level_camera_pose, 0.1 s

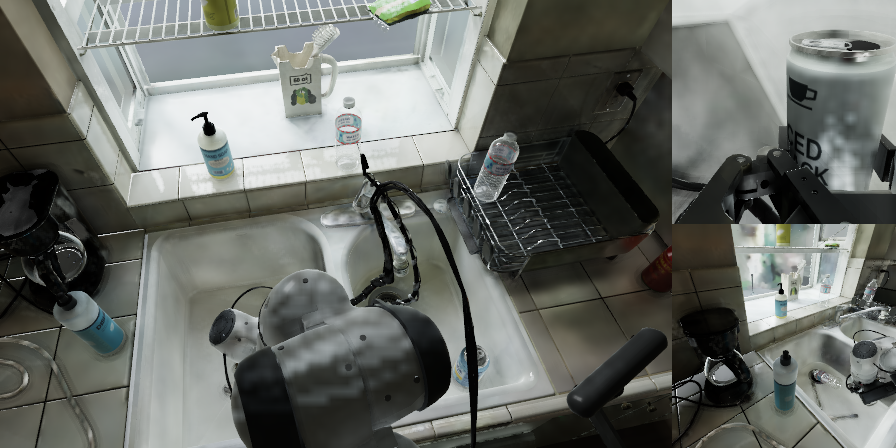R -65 1048 326, 42 91 2, -87 40 30, 57. Camera 885, 0 80 60, 100 1 0
R484762332542591502413540530057

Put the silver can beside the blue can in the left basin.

R482774332541591501413539531057
